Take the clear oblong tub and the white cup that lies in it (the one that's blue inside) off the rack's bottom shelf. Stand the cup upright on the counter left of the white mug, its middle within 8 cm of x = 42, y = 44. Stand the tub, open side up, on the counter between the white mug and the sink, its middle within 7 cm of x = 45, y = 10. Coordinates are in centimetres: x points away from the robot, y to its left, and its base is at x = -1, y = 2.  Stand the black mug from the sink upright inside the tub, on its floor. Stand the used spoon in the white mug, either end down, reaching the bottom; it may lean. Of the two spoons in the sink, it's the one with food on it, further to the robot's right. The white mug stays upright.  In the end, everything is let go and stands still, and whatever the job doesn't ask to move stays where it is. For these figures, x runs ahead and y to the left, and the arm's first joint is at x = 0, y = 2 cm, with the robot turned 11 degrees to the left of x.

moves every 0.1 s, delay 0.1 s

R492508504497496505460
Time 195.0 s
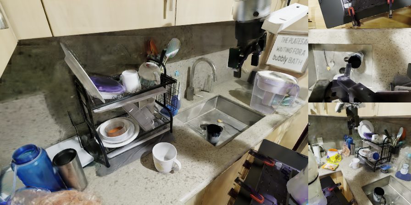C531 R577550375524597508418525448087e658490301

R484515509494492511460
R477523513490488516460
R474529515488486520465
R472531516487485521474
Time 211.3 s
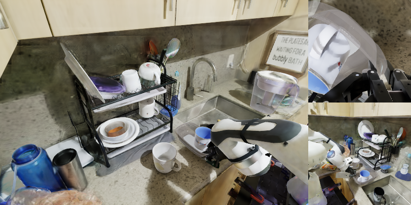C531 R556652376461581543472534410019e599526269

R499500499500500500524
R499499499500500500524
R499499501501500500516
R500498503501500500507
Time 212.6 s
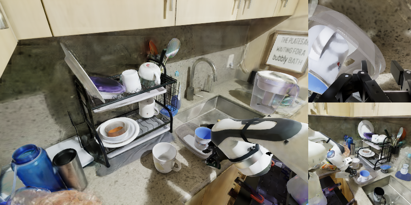C531 R556652375461582543471533410043e599524270

R506474492492496496500
R507473486484493496500e523429554
R508481485477489497500e520422573
R508489485472487498500
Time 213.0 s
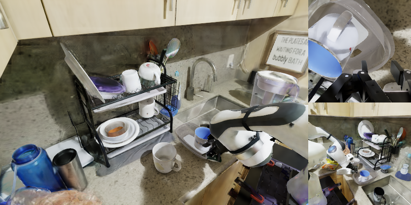C531 R556642378463585538480532408043e603513278

R507496484470486498500
R505499485469486499500
R501497487470489496500
R499494490470493493500
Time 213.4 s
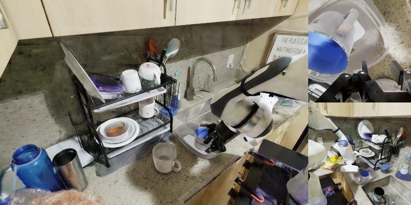C531 R559639377464592511495510401043e608497297

R497492492478502488500
R494490494487509484500
R494489496497514481500
R496489498503516479500
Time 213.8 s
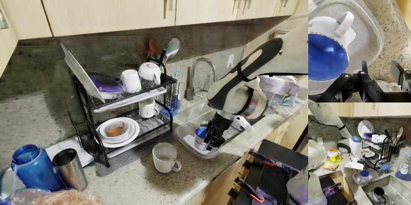C531 R558637377473596495494493400043e611491309

R500490500507517478500
R504491502509517477500
R506494503509514480500
R507495504508512484500
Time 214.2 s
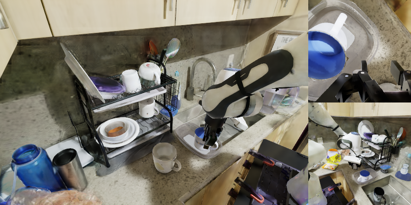C531 R556634377490599501479498402043e608497296

R507498504506508489500
R507499502503505493500
R505501500501503495500
R504502498500503496500
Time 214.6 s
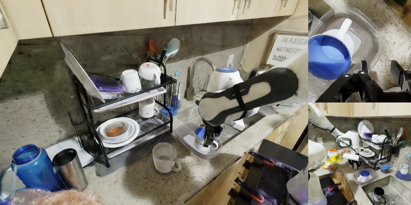C531 R557632378499600507473507404043e605503287

R503502497499503496500
R503502497499502496500
R502502498499502497500
hold
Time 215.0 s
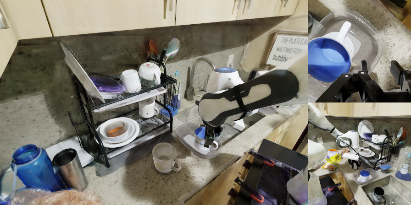C531 R558632377501600507472507404043e605504286

hold
hold
hold
hold
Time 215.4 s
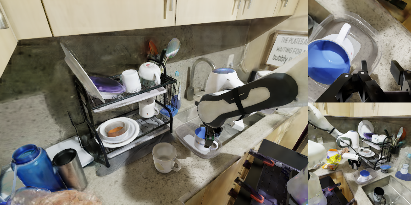C531 R558633378502600507471507405043e604505285

hold
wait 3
R498498499e504497501
R496492500501499502500e509493503
R492482501501499503500e517486507
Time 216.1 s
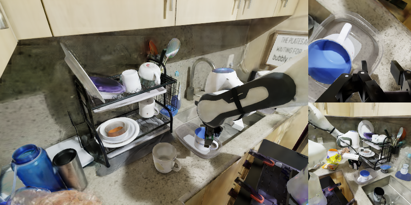C531 R558633378503600507471507405043e605505285

R488472503502499505500e528478513
R484464502501499506500e538469521
R483462502501499508500e545463532
R485465502500500508500e549459543
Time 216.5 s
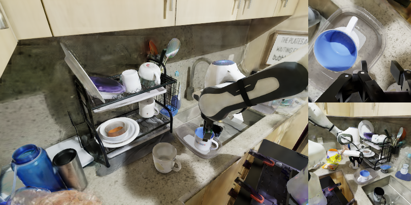C531 R555622381501599511473511404043e611500288

R488473503498501508500e549459554
R493485504496501507500e545461564
R498499505495502506500e538466571
R503513506494502504500e530471576
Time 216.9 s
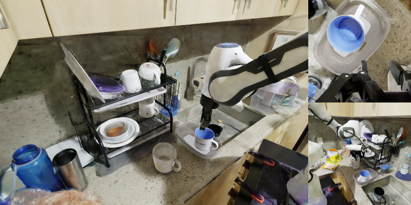C531 R552612385496599513472511405043e622492297

R508526505494502501500e521478578
R511537503494501499500e512485576
R512545501495501497500e503491571
R514549499495500496500e495496564
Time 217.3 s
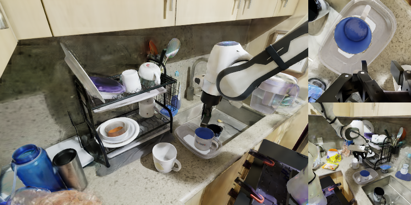C531 R555615390496599510470508405043e629485317

R514549497496500496500e490500555
R514545495497500496500e488502545
R513539493498500496500e489503534
R510530491498500497500e491503523
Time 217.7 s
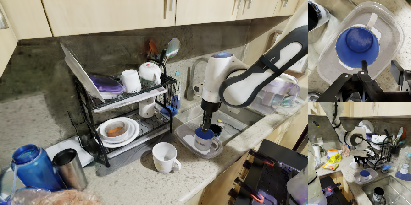C531 R558625392500600508470508405043e628485330

R506521490e494502514
R503514490
R502510491
R502509491
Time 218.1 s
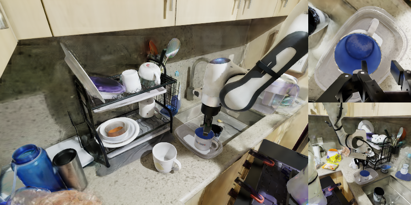C531 R560629392502600507470507405043e626485335

R502509492
R503509492
R503507494
R503504496
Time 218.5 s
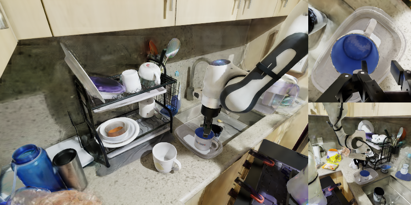C531 R560631390502600506471507405043e626485335

R502501499
hold
hold
hold
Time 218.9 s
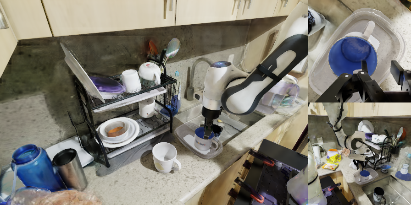C531 R560631390502600506470506405043e625486336

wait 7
R498511500
R497523499
R497533499
R498540499
R499538500
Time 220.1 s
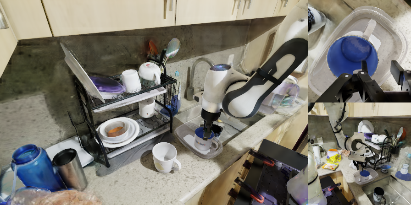C531 R560635390502600508471508405043e624486338

R499533502
R498523503
R497515504
R496509505499501500460
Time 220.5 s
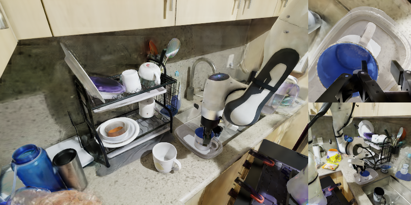C531 R560643389502600507471507404043e619489345

R496506505500501500460
R497505505500500500460
R497505504499500500469
R498505503499501500478
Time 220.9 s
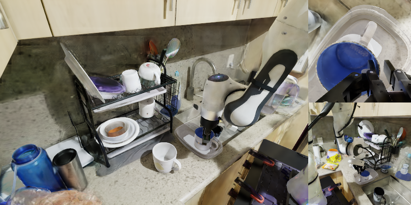C531 R560643389502600507471508404017e618489346

R498504503499501500488
R500504501499500500494
R501504499499500500494
R501504498499500500494
